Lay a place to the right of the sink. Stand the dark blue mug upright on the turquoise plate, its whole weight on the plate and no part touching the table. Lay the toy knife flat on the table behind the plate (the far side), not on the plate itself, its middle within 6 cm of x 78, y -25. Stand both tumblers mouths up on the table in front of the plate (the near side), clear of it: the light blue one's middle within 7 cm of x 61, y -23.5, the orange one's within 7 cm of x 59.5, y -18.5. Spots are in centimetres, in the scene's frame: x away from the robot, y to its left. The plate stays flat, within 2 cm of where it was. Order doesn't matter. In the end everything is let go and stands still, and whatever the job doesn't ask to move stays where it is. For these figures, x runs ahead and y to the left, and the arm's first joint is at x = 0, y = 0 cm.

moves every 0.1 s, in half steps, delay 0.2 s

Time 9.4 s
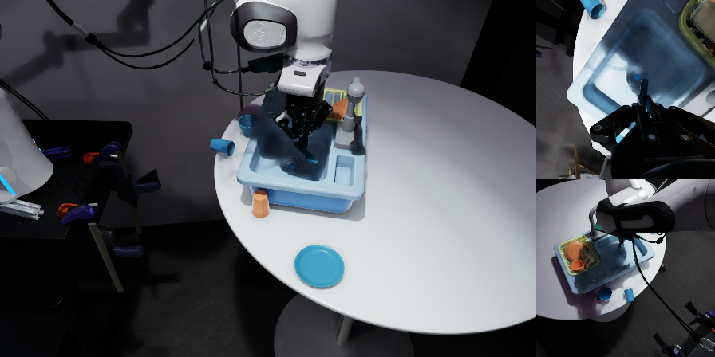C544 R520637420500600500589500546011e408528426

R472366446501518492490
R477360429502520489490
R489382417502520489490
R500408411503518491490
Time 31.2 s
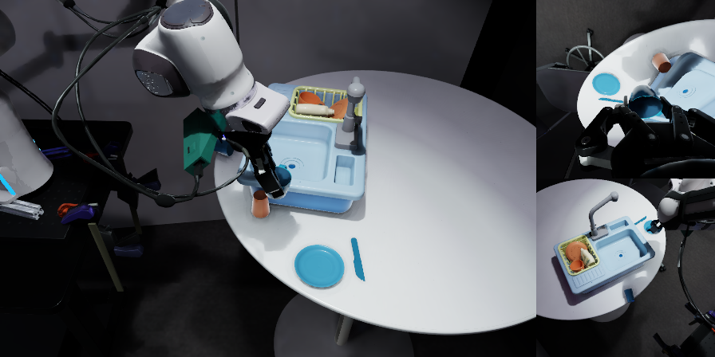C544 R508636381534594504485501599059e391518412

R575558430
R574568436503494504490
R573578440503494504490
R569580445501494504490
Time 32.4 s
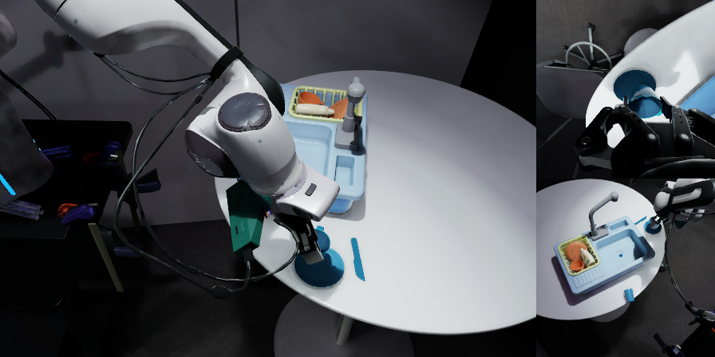C544 R525659363534594507484498599059e410539398

R520540488
R520536488
R518536489
R518538489
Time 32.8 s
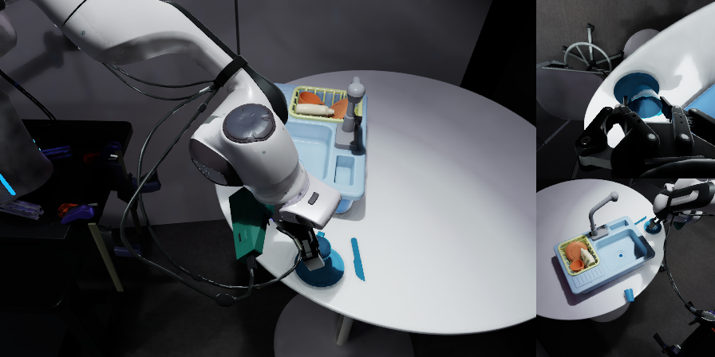C544 R525662363533594507484498599059e412541397

R516534489
R517528491
R517524491
R517520491
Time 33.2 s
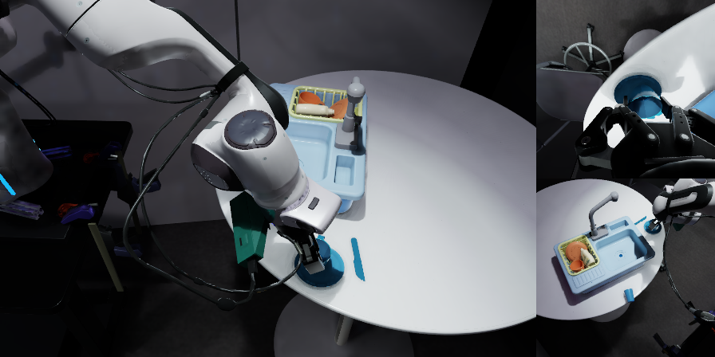C544 R525664363533594507484498599059e413542397

R517520491
R517520491
R515520493
R511514496
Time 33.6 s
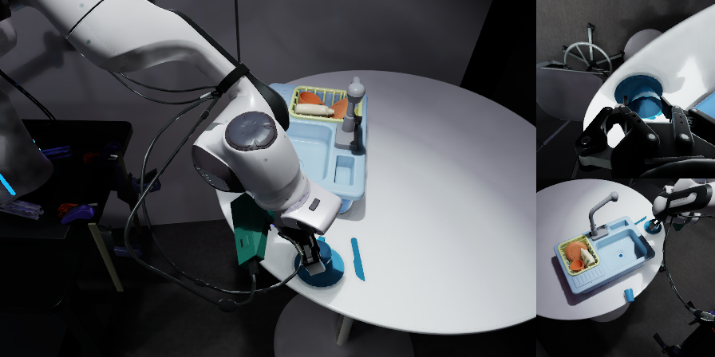C544 R526665362533594507483499599059e413543396

R506512499
R500510502
R498510502
R496510503
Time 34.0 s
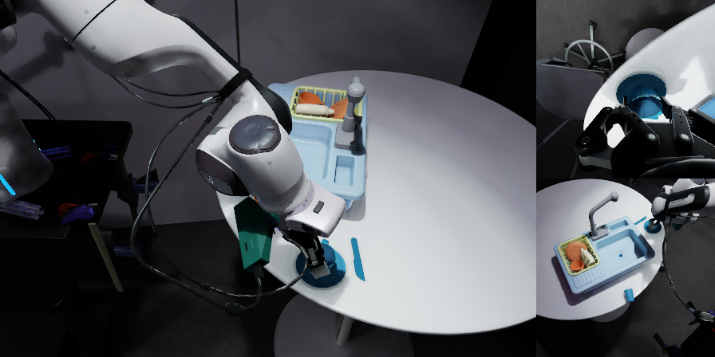C544 R528665361534594506482500598059e414545396

R496510501
R496506501500500502518
R496502501500500502518
R494494501500502502518
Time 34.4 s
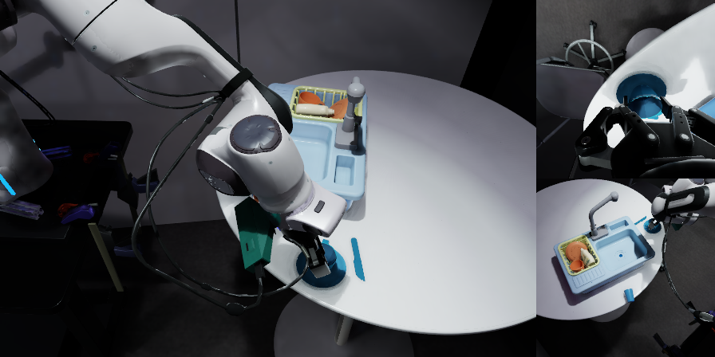C544 R528665361534594506482500598059e414545396

R494484501500502502512
R492454499
R486430499
R475398508501504506500
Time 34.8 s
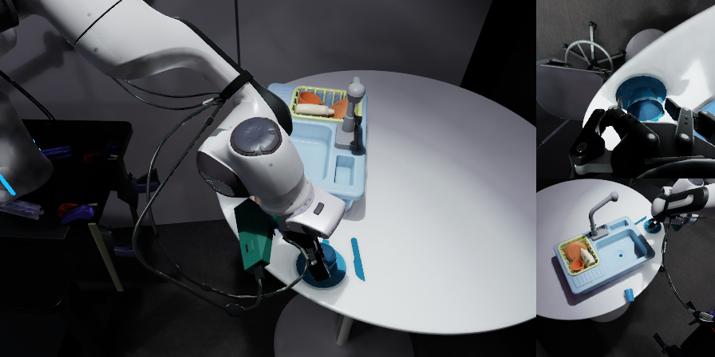C544 R528666361534594506482500598076e414544396

R463374519504508509500
R445364544505514517500
R431364567506520523500
R417386584505520526500
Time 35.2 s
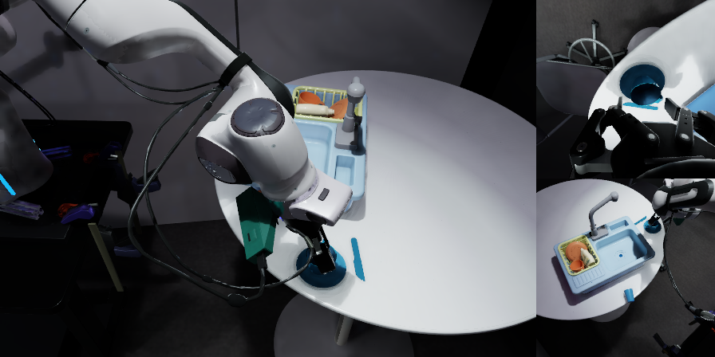C544 R529654361533594505484501599076e411539399

R413410591505520526500
R410430589504520524500
R408448586504522522500
R406456586504522522500
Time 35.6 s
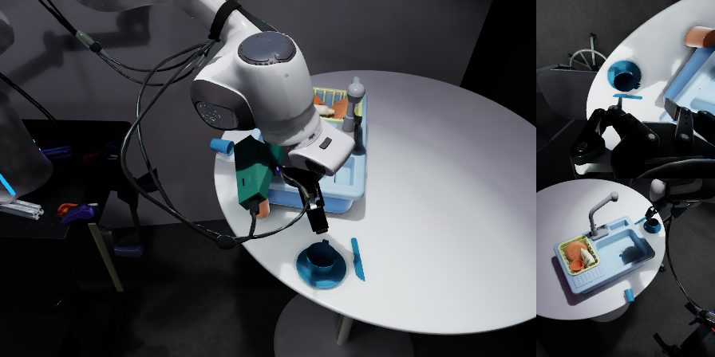C544 R524640373524597504491498600076e406530407

R404460588504520522500
R404462590504520522500
R404464590504520522500
R406466590504520522500
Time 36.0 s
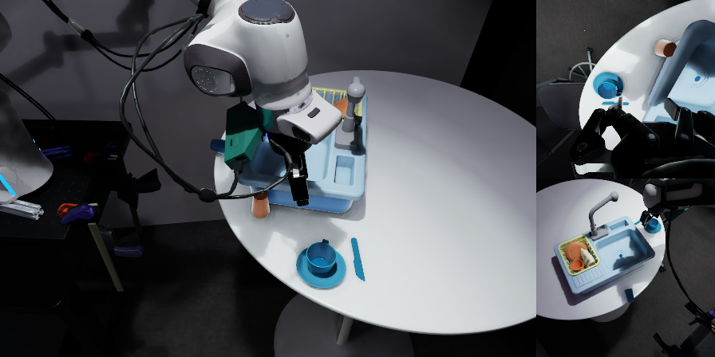C544 R516637385517599504499496600076e401524413

R406470588504520520500
R406472588504522520500
R406474586502522520500
R406478588502520520500
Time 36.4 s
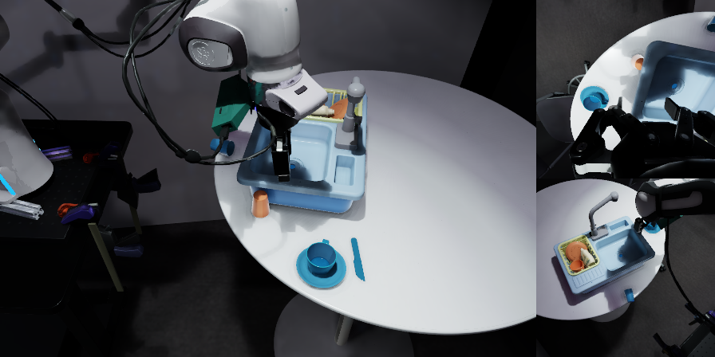C544 R509635398509600505507495600076e397520418

R406478588502520520500
R408480588502520520500
R408482588502520520500
R410486587502520520500
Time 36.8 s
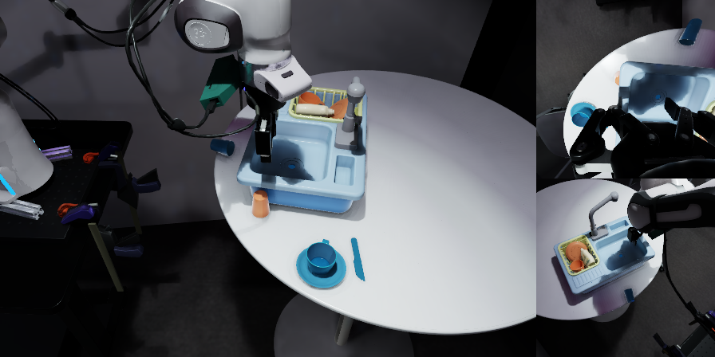C544 R500635411501600505515495599076e393517422

R410486585502520520500
R412492585502520520500
R411496583502520520500
R413498583502520520500
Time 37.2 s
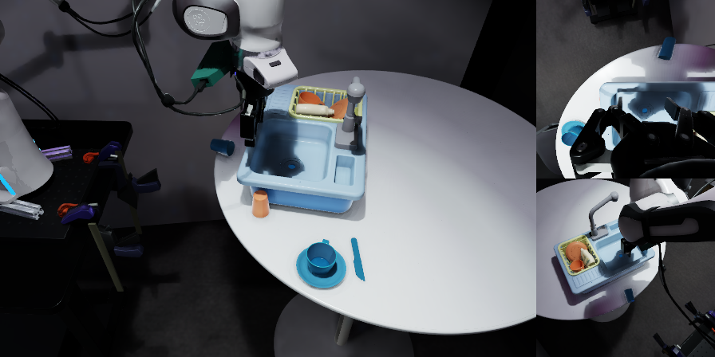C544 R493636424493600506522495597076e391516426

R415506582502520520500
R419514581504522520500
R422518577504522520500
R429530568504520520500
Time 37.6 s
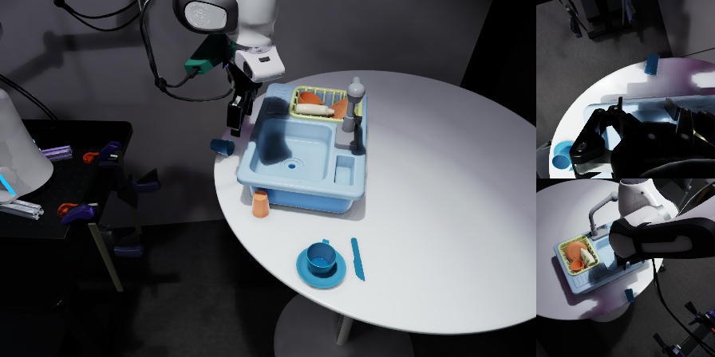C544 R485640436485599507529498596076e390515428

R439536556503518518500
R449538546503518516500
R459532534504516513500
R468528526504514509500
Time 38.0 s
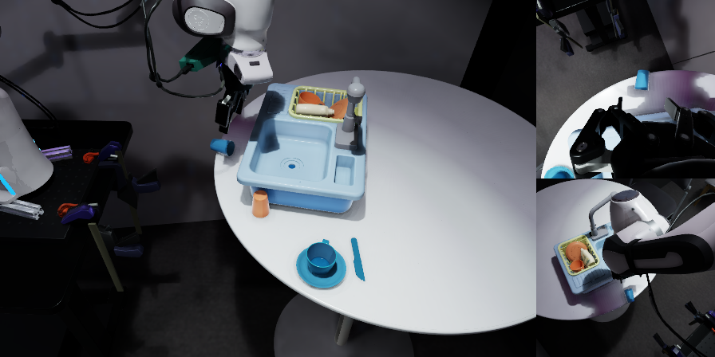C544 R478646445479597509535500594076e392516430

R475522521503512506500
R481518518503510504500
R483514517503510504500
R483512517502510502500
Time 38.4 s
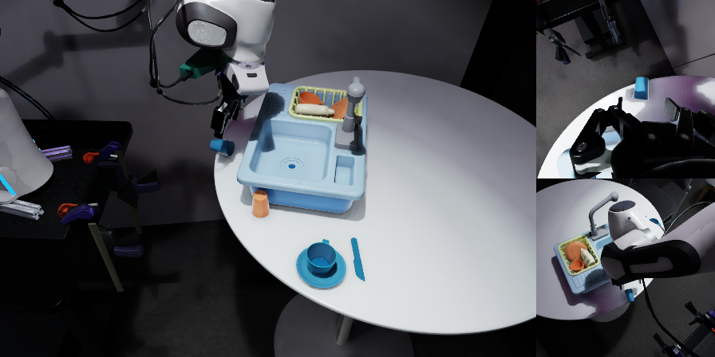C544 R476652446475596510538500593076e395518430

R485508517502510502500
R484508515502508502500
R484508515502508502500
R486504513502508502500
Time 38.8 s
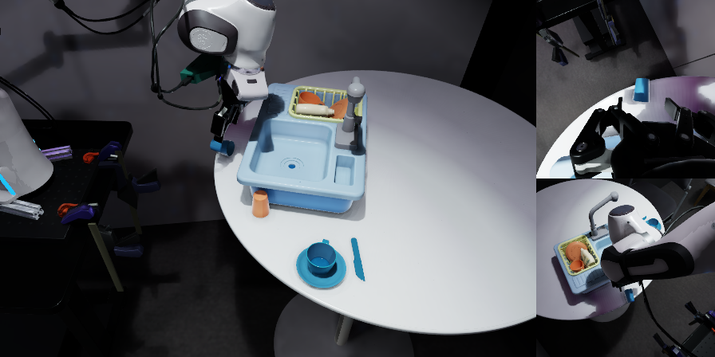C544 R475655447474596510538501592076e396519430

R488500512502508500500
R488494512502508500500
R488490512502508500500
R486490513502508500500
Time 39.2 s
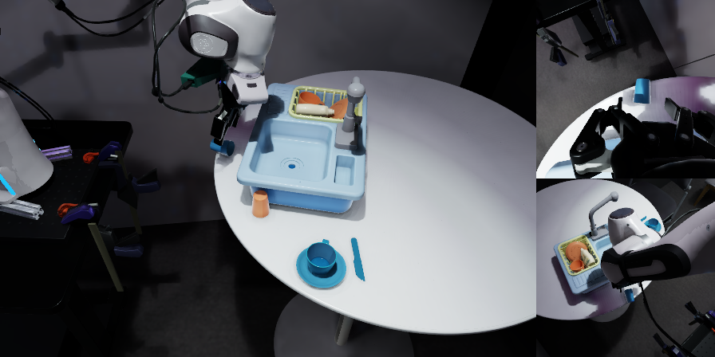C544 R475657447474596510538501592076e397520430

R486490513502508500500
R486490511502506500500
R487490504
R490488500
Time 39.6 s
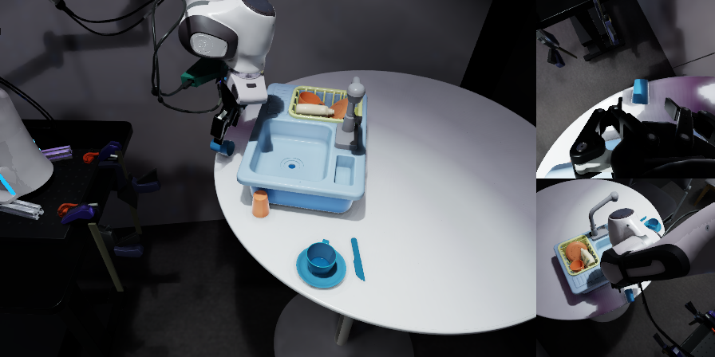C544 R475657448474596511541500591076e397520430

R493490497
R495492497
R498496498
hold
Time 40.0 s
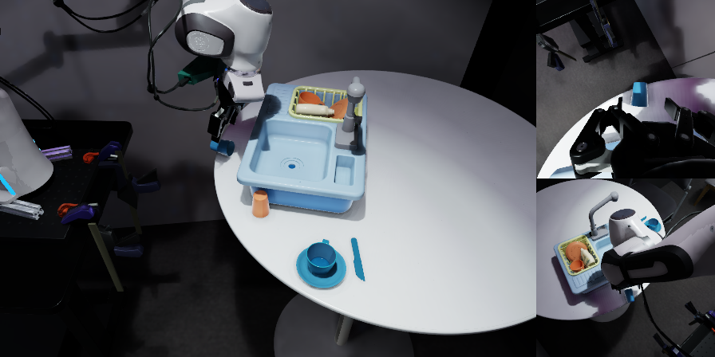C544 R474655449474596512542500591076e396519430

hold
R504504497
R504504499
R504502499
R502502500
R502504502
R502504502
R502504502
R502504500
R502504500
R502502500
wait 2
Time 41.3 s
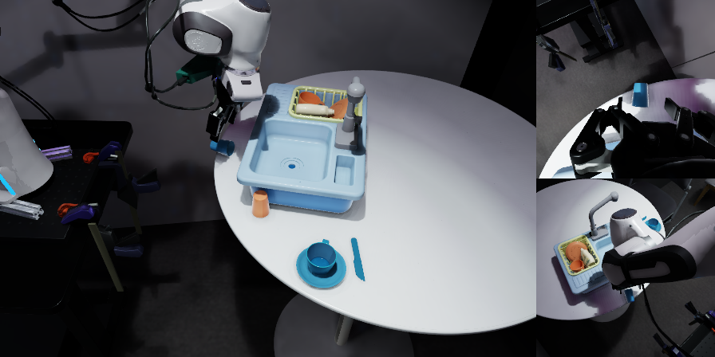C544 R473655449474596512542500591076e395518430

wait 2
R502508502500502500489
R502514502500504500489
R500532502500506500491
R496542503500508502500
R494542503498508502500
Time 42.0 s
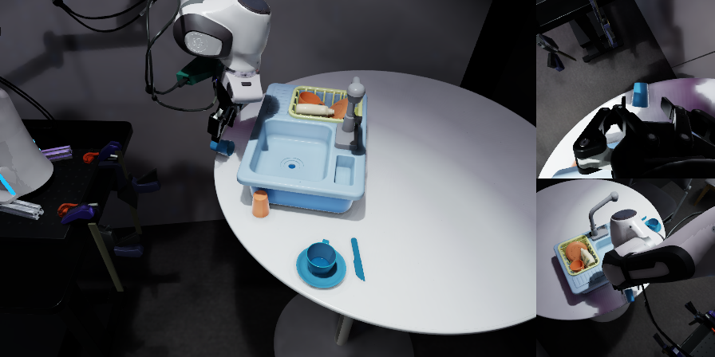C544 R474657449475596512542500591065e397519430

R492538503498508502500
R494532503498506500500
R495524505
R493520505
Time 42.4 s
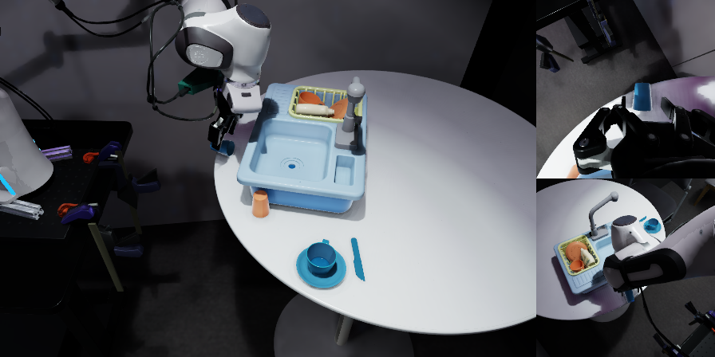C544 R473663449474596513544500590066e400521430

R493518505
R492514503
R491514504
R491516504
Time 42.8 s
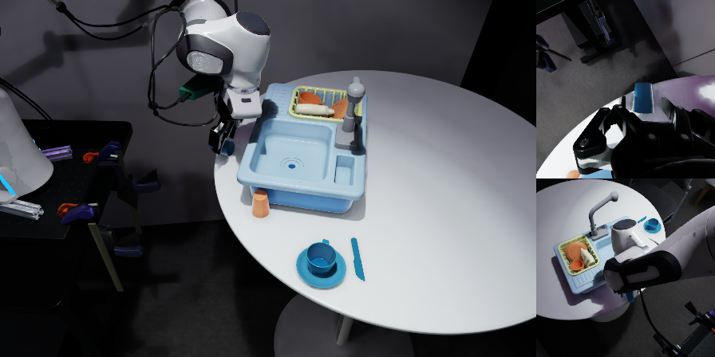C544 R473666449475596513544500590066e401523430

R491512504
R491508504
R491504504
R492500503
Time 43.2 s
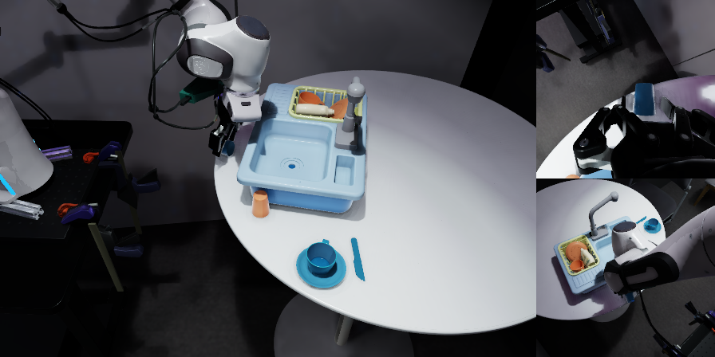C544 R473668449475596513544500590066e402523430

R492498501
R494498501
R496496501
R498496500
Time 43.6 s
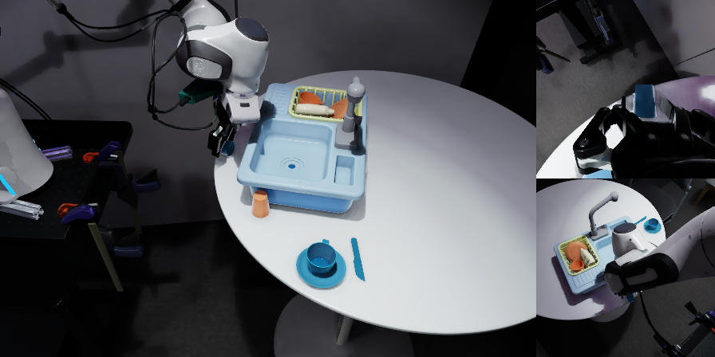C544 R472669449475596513545500589066e403524431

R498494498
R497494496
R499494496
R499496496
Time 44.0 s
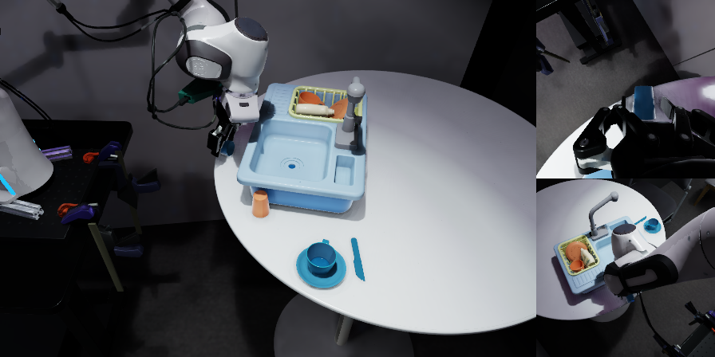C544 R472669450475596513546500589066e402523431

R500496498
R498498498
hold
hold
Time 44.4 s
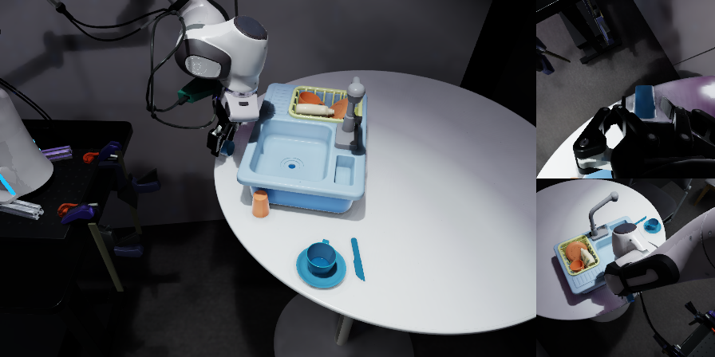C544 R472668449475596512546500589066e402523431

hold
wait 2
R500500500500500500460
R500500500500500500460
R500500500500500500460
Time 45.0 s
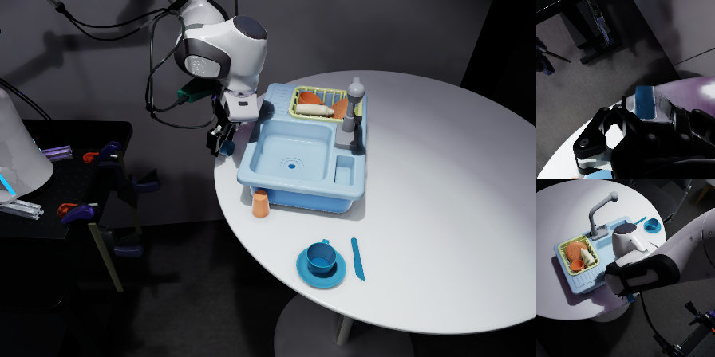C544 R472668449475596512546501589064e402523431

R500500500500500500460
R500500500500500500460
R500500500500500500463
R500500500500500500463
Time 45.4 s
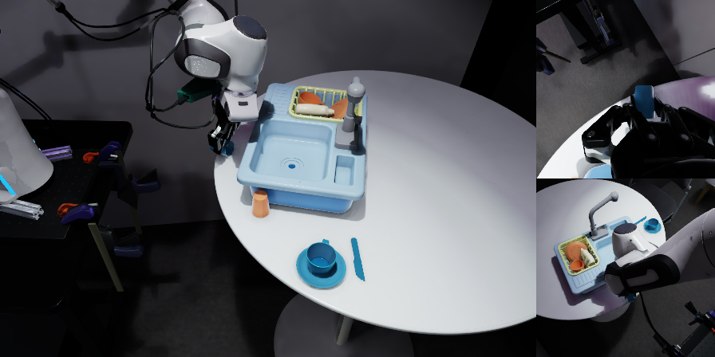C544 R472668449475596512546500589037e402523431

R500500500500500500463
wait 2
R500492500
R500482500
R502456500501498496490
R502432498501496492490
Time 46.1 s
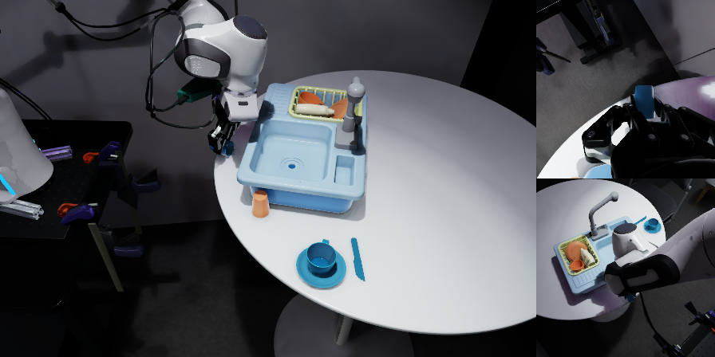C544 R472668449475596512546500589037e401522431

R501402492501490482490
R498382486499484474490
R498372476500480465490
R500370465499476460490
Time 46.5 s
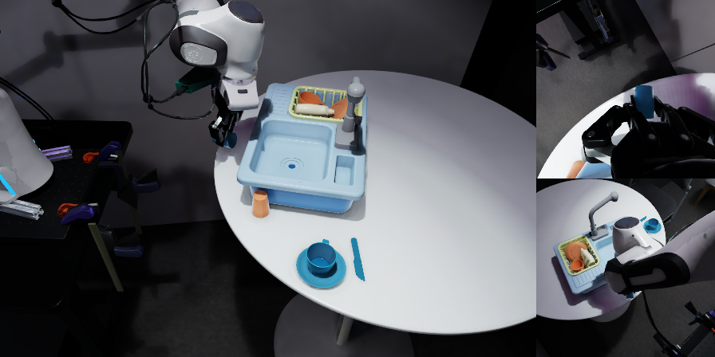C544 R475657449482598512544497590037e393518431

R505378450499476458490
R511386437500476455490
R520398421500476455490
R527410410498474456490
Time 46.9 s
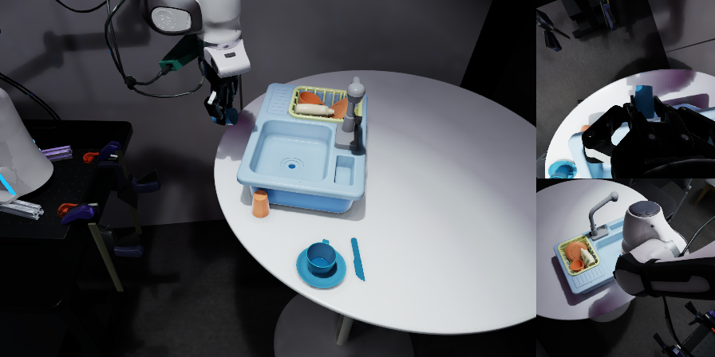C544 R477638444502599511532489594037e376510430

R530430407497476458490
R533446409497476462490
R529462424496480468490
R533474423497480470490
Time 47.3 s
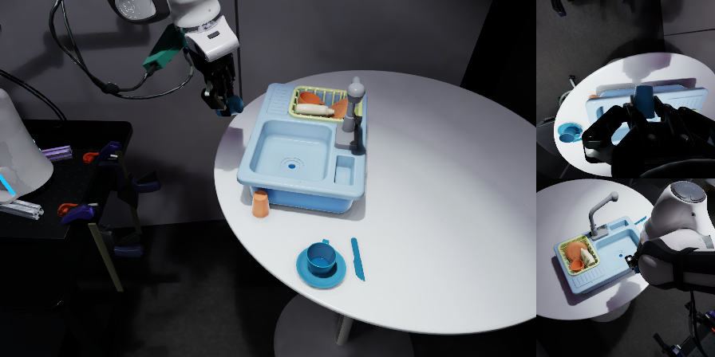C544 R482626432522597513519483597037e365507428

R539478420496480468490
R537482424497482470490
R541488420495482470490
R544492419494480468490
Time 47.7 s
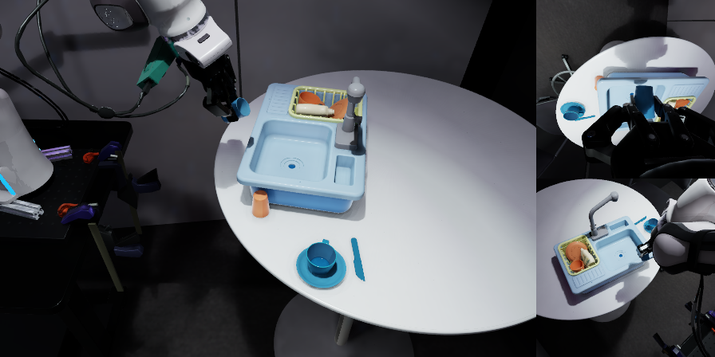C544 R486622420536592516509480598037e362507427

R544498427493480471490
R549508422493480471490
R558512416492480469490
R563512422493482471490
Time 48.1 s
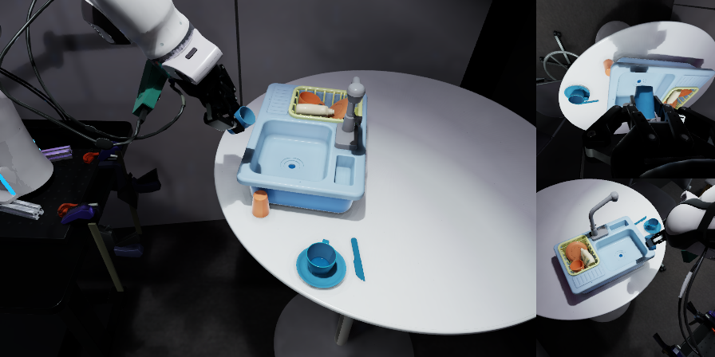C544 R489620409549585519499479598037e364507425

R568518417491480471490
R570524416493478471490
R568526425493478473490
R567536421495478470490
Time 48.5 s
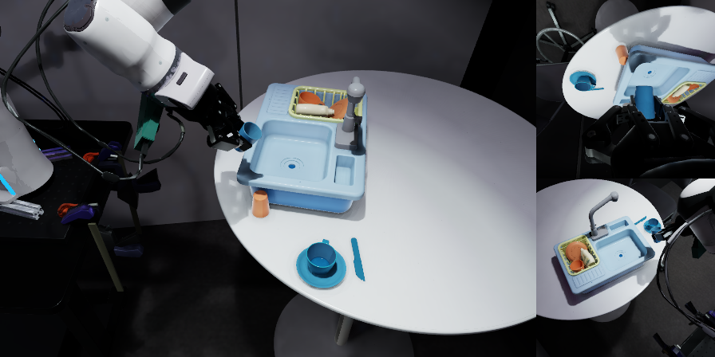C544 R494622398560577521489481598037e370508423

R569544419494478468490
R564544428495480470490
R562556428494480468490
R559566433496478466490
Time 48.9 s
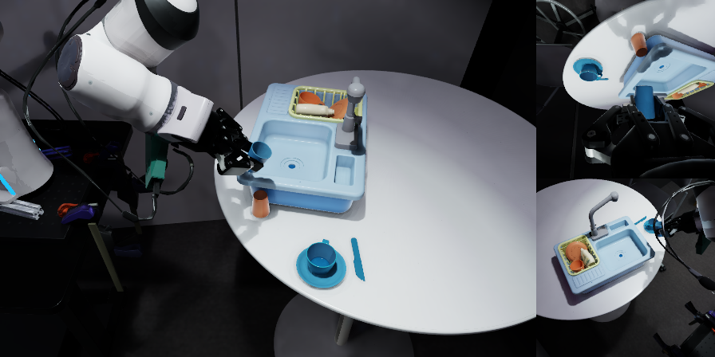C544 R499627388569568525480484597037e379511420

R555566442496478468490
R549578445494478468490
R548588451494478467490
R544584460494480468490
